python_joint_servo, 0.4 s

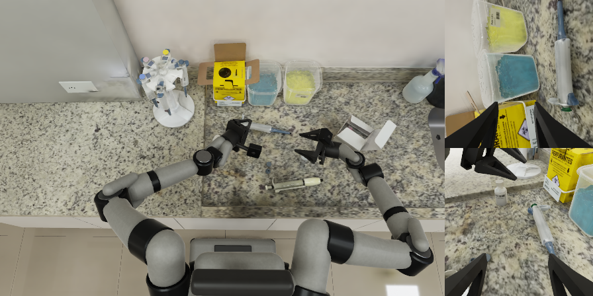R joints -8 76 -25 -102 50 -19 -55, 441 -224 136, 32 89 -31, 94 -34 0, 60. L joints -44 39 -71 -108 -28 22 -8, 501 -42 151, 67 -58 -46, -43 20 -88, 35. Camera 15 27 1242, 35 2 -94, 1 -100 -1
right.servo_j([-0.138, 1.322, -0.433, -1.788, 0.865, -0.328, -0.958])
right.gripper.move(0.060)
left.servo_j([-0.775, 0.681, -1.242, -1.892, -0.496, 0.391, -0.137])
left.gripper.move(0.035)

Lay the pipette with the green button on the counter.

finish()
